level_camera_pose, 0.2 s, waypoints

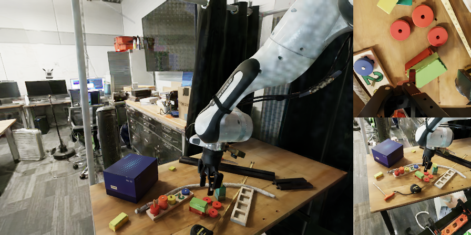R 100 445 599, -14 99 -8, 35 -2 -94, 52. Camera 551, -1 26 97, 100 3 0
R525611400486599492535498406052

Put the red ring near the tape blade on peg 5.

R534616396482598495527500404052
